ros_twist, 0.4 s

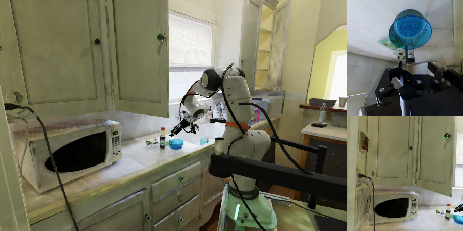R 520 -391 118, 72 27 -63, -34 94 1, 88. Camera 8 795 549, 37 -90 -21, -93 -38 0

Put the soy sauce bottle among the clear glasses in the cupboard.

twist: {linear: {x: 0.045, y: 0.017, z: -0.031}, angular: {x: 0.00, y: 0.00, z: 0.00}}
gripper: {position: 0.088}
